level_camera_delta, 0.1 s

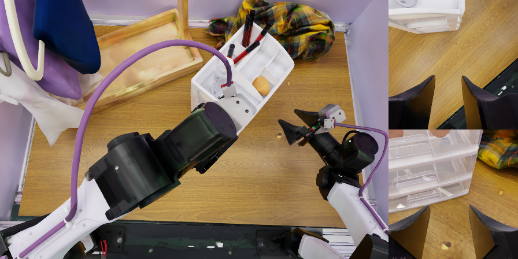R 289 700 215, -54 17 82, 83 -1 55, 54. L 28 517 103, 45 78 44, 69 1 -72, 38. Camera 826, 1 97 24, 100 -1 0

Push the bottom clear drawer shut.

R501509498497501501501 L500500500
